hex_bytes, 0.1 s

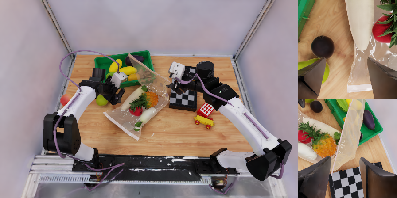R 98 644 476, -78 36 50, 35 -41 84, 46. L -173 834 511, 45 79 42, 66 2 -75, 70. Camera 959, 0 86 51, 100 -1 0

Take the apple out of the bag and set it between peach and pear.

8008008008008008007AE7DD8B480E8158237D209F
